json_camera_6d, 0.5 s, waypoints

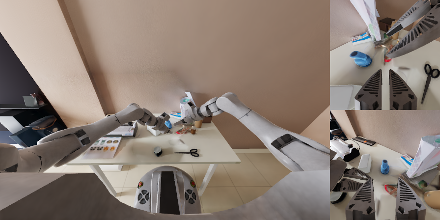R 117 100 764, -44 36 82, 77 -33 55, 90. L 48 180 770, 49 44 76, 66 39 -65, 26. Base. Camera 614, 0 -86 -51
{"right": {"position": [0.117, 0.100, 0.764], "rotation": [-0.469, -0.873, 0.136, 0.768, -0.327, 0.551], "gripper": 0.090}, "left": {"position": [0.048, 0.180, 0.770], "rotation": [0.576, -0.812, 0.096, 0.655, 0.388, -0.648], "gripper": 0.026}, "base": [0.000, 0.000, 0.000]}

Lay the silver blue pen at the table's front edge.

{"right": {"position": [0.230, 0.103, 0.753], "rotation": [-0.439, -0.890, 0.122, 0.787, -0.315, 0.530], "gripper": 0.091}, "left": {"position": [0.137, 0.147, 0.850], "rotation": [0.578, -0.815, 0.045, 0.621, 0.402, -0.673], "gripper": 0.025}, "base": [0.000, 0.000, -0.001]}
